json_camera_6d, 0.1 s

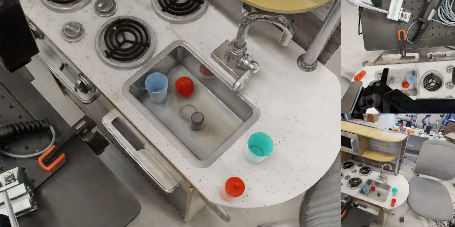R -170 -75 403, -10 43 90, -65 -71 27, 87. Camera 810, 0 -37 -93
{"arm": {"position": [-0.170, -0.075, 0.403], "rotation": [-0.752, 0.558, -0.350, -0.652, -0.708, 0.272], "gripper": 0.087}}

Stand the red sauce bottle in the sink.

{"arm": {"position": [-0.101, -0.032, 0.456], "rotation": [-0.748, 0.572, -0.336, -0.659, -0.701, 0.272], "gripper": 0.087}}
